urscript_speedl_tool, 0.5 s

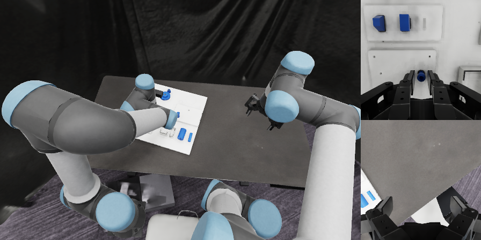R 319 657 404, -1 100 -2, 72 -1 -69, 85. L -130 919 570, 0 100 0, 95 0 -30, 21. Camera 963, 2 85 52, 100 -3 0

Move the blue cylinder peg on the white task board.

speedl(in_tool([0.000, 0.000, 0.000, 0.00, 0.00, 0.00]), a=5) # right
rq_move(0) # right
speedl(in_tool([0.007, 0.002, -0.041, 0.00, 0.03, 0.00]), a=5) # left
rq_move(166) # left
